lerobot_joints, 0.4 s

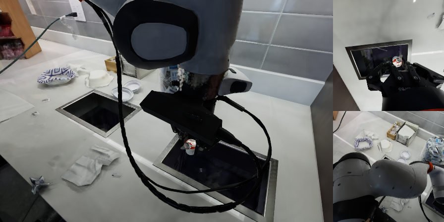R joints -31 34 -15 -94 11 127 -48, 500 -466 58, 0 1 -100, 4 100 1, 34. Camera 245 -575 381, 64 46 -61, 58 -82 -1
{"j1.pos": -30.8, "j2.pos": 33.6, "j3.pos": -14.5, "j4.pos": -93.9, "j5.pos": 11.0, "j6.pos": 126.6, "j7.pos": -47.6, "grip.pos": 39}

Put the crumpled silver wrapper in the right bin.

{"j1.pos": -27.6, "j2.pos": 24.6, "j3.pos": -16.7, "j4.pos": -107.7, "j5.pos": 10.3, "j6.pos": 131.6, "j7.pos": -36.6, "grip.pos": 88}
